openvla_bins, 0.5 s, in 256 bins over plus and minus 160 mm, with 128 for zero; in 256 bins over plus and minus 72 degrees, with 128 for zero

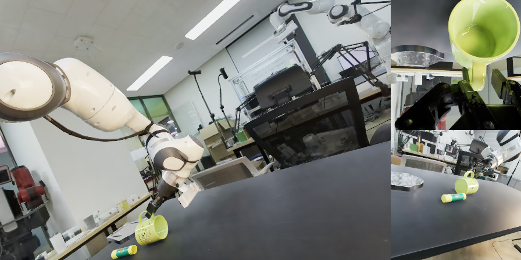R -171 321 752, -50 83 25, -30 10 -95, 35. Camera 261, -44 -89 5

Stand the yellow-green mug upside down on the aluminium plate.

122 129 130 118 131 96 106
